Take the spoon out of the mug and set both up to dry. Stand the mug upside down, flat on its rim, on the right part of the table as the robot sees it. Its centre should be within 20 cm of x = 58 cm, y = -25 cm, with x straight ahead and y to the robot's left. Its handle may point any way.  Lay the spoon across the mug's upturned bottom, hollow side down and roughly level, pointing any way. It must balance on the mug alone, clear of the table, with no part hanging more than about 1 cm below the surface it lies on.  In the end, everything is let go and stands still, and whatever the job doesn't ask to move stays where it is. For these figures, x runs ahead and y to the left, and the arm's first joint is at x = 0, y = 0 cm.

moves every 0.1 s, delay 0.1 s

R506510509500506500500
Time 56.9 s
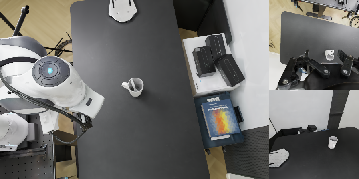C574 R458691287497600495468504595088e343599275

R513520519500511499500
R517526525500515499500
R521532531501517499500
R523534534501519499500
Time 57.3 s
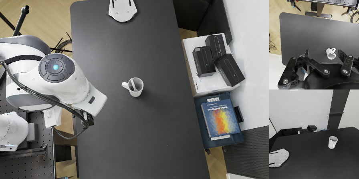C574 R461696291498600495479505598088e347598277

R523531532501518499500
R523531532501519499500
R525530533502520499500
R526527532502519499500
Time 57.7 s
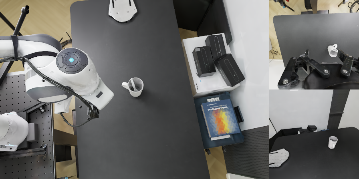C574 R466708300498600495498505600088e358598280

R527527533502519499500
R528528535502520499500
R527527534502519499500
R527529535502519500500
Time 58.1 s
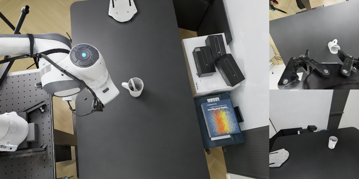C574 R472716309499600496516504599088e368598282

R528530535502519500500
R528529534501519500500
R528531534501519499500
R529532534501519499500
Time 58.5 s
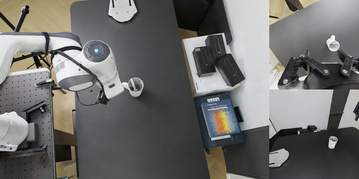C574 R478725317498600498534502594088e379601285

R528532532500518499500
R528534531500518499500
R529535531499518499500
R529535531499518499500
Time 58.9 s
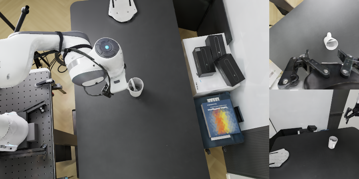C574 R483734324498600499548502587088e389605288

R528537531499517499500
R528539530500517499500
R528539528500516499500
R528541525499515498500
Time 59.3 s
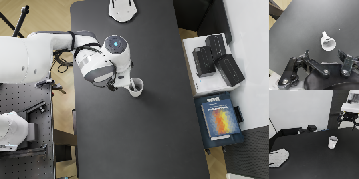C574 R488744333498600500562501578088e400611292

R527542523499514498500
R525541521499513498500
R521531516499510498500
R519527513499508498500
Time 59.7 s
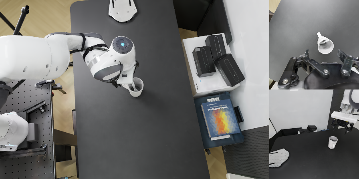C574 R492756339498600501571501570088e408618296

R518522511499507498500
R517519509499507498500
R516517509499506498500
R514514508499505498500
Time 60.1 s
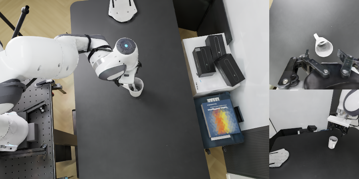C574 R494762341498600501576500566088e412623299

R513512507499504499500
R512510506499504499500
R511509506499504498500
R511509506499503498500
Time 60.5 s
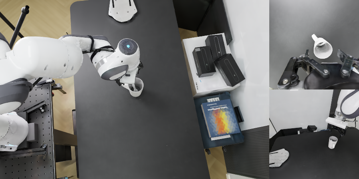C574 R496766343498600501578500563088e415626300

R510509506499503498500
R509507505499502499500
R509504504
R509502503
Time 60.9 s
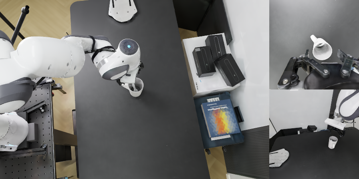C574 R496768344498600501578500562088e416627301

R508500502
R507500502
R506500501
R505500501
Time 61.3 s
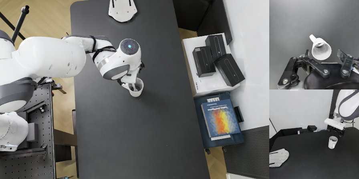C574 R498768344499600501579500562088e416628302

R503501501
hold
hold
hold
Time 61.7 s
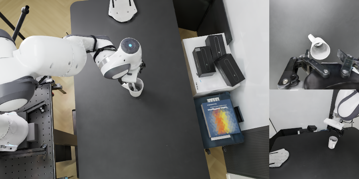C574 R498768344500600501579500561088e416629302

R499499498
R499499498
R499499499
R499499499
R499499499
R499499499
R499499499
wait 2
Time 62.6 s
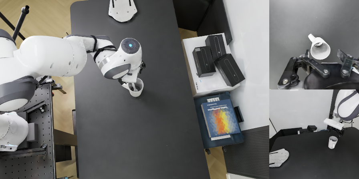C574 R498768344499600500579500561088e416629302

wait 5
R499501501500500500460
R498504502500499500460
R498507503500498500460
R498510504500498500468
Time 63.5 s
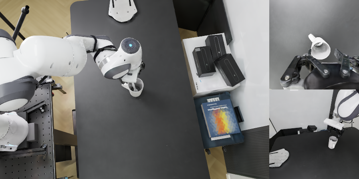C574 R498768344500600500579500562064e416629302

R497512505500497500478
R497514506500497500488
R498513507501497499500
R499513507501497499500
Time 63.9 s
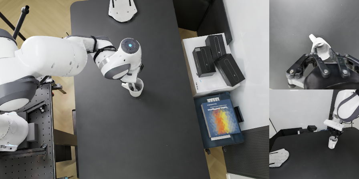C574 R497770344499600499578502563042e417630303

R501513508501497499500
R502514508502496498500
R503515509502496498500
R503515509502496498500
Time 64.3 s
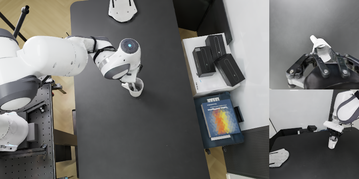C574 R496773344498600498577503564042e418631304

R504515509502497498500
R505515509502497498500
R505515508502497498500
R506515507502497498500
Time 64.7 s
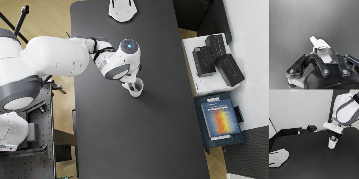C574 R496775345498600498576503564042e419632304

R506515507502497498500
R506513507503497497500
R506512507503497497500
R505511506502498497500
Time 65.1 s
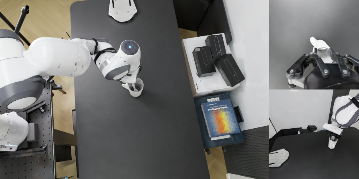C574 R496777345498600498576503565042e419634304

R505510506502498498500
R505510506502498498500
R505510506502498498500
R505510506502498498500
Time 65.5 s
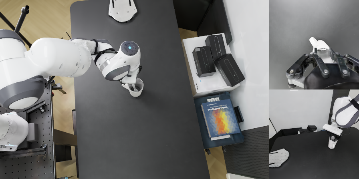C574 R496778345497600498576503565042e420634305

R505510506502498497500
R505510506502498497500
R505510505502498497500
R505510505502498498500
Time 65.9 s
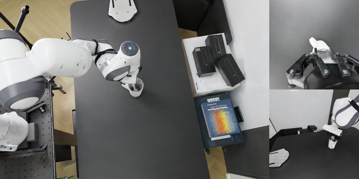C574 R496779345498600498576503565042e420635305

R505510505502498498500
R506510505502498498500
R506511505502498497500
R505510505502498497460
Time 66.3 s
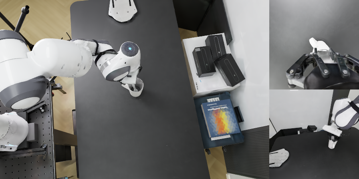C574 R496780345497600498576503565042e421636305

R505508505502498497460
R504509504502498498462
R503509503501498498472
R502510503501498498483
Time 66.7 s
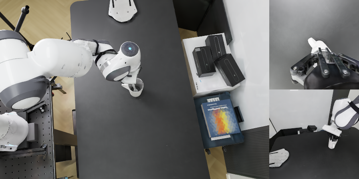C574 R497780346499600499576501565009e421636305

R501509502501498499491
R501509502501498499491
R500500500500500500491
hold
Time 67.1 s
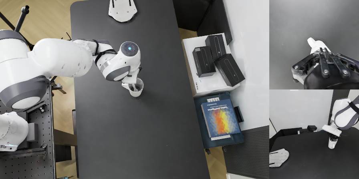C574 R497780346499600499576501565009e420635305

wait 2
R497484504
R493467507
R490450510
R487437510
R483424508
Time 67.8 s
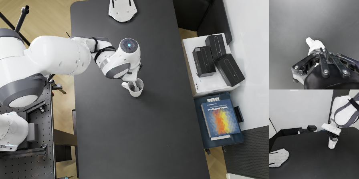C574 R498770349501600499575500567009e416630305

R479417505
R478417496501498503491
R477421489503493504491
R477443476504486506491
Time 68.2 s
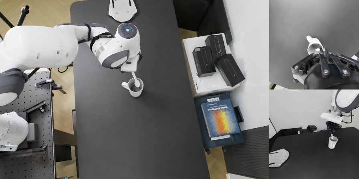C574 R497750351501600499573500568009e410622302

R478465465506480508491
R480483457506476510491
R482493455506475510491
R484495457506474510491
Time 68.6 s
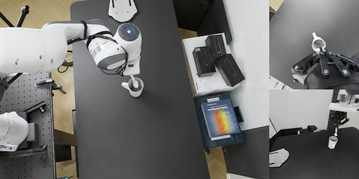C574 R495743340494600502557502582009e405616296

R484494461506473510491
R484491464506473510491
R484489465506473510491
R486488465505473510491
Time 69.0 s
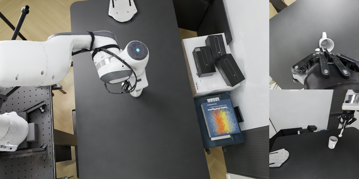C574 R492744325483599502530503595009e406615290

R488488465505473511491
R490488466504473511491
R492488465503473510491
R495490465502473510491
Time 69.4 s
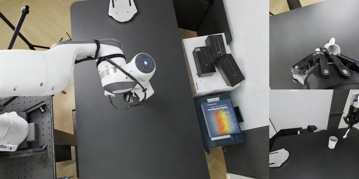C574 R490742315475597500507502600009e407615287

R496492463501473510491
R497494462500472510491
R498495462499472510491
R499496461498472510491
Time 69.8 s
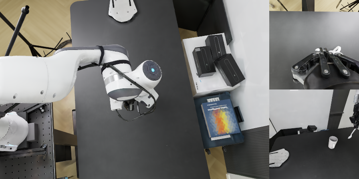C574 R488741304467594492480501598009e409616284

R500495461498473510491
R500495461498473509491
R500494460497473509491
R500495459496473509491
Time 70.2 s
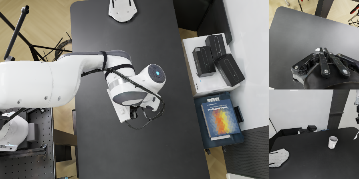C574 R487741290463590478452501587009e411618283

R499495459496473509491
R499498458495473509491
R499501457494473508491
R498506456493473508491
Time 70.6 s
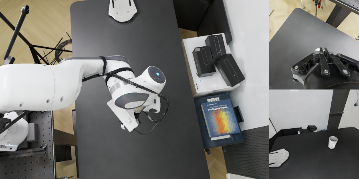C574 R487741280464586465432501574009e411618282

R495510456493473508491
R494515456492473508491
R496519457492473507491
R497524458492474505491
